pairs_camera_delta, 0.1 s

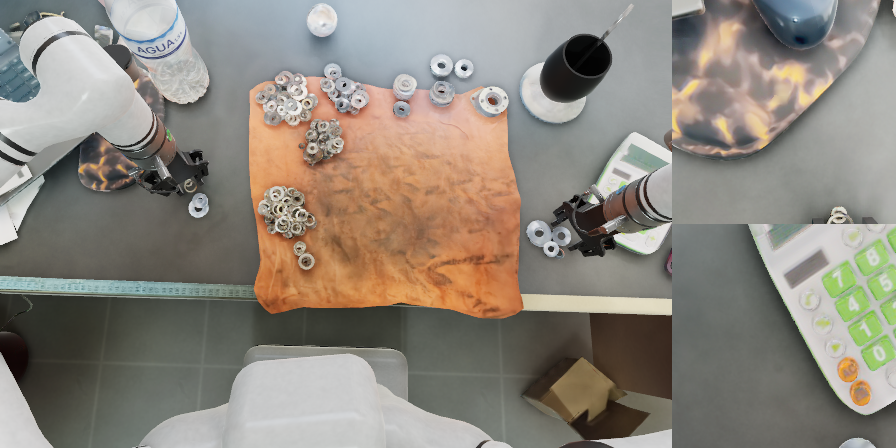R 352 14 715, -2 21 98, 52 84 -17, 39. L -226 -62 722, -2 22 98, 86 -49 13, 29. Camera 716, 2 -22 -98

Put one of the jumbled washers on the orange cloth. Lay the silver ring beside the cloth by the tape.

R: position x=+0 y=+1 z=+7 rotation rx=+0.0 ry=-0.1 rz=+0.0 grip=-1 | L: position x=-1 y=+1 z=+7 rotation rx=-0.1 ry=+0.1 rz=+0.0 grip=-1
